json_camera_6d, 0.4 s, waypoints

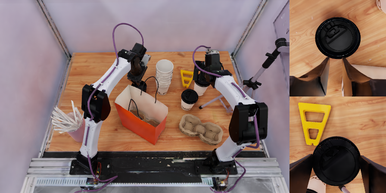R 325 -109 993, 14 -26 96, 99 11 -11, 77. L -43 -79 1003, 17 22 96, 89 38 -24, 21. Camera 945, -2 -52 -85
{"right": {"position": [0.325, -0.109, 0.993], "rotation": [0.076, -0.959, -0.273, 0.988, 0.110, -0.111], "gripper": 0.077}, "left": {"position": [-0.043, -0.079, 1.003], "rotation": [0.416, -0.899, 0.134, 0.894, 0.378, -0.241], "gripper": 0.021}}

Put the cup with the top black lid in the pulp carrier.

{"right": {"position": [0.323, -0.129, 0.972], "rotation": [0.076, -0.940, -0.331, 0.988, 0.116, -0.102], "gripper": 0.075}, "left": {"position": [-0.043, -0.079, 1.003], "rotation": [0.416, -0.900, 0.134, 0.894, 0.377, -0.241], "gripper": 0.020}}
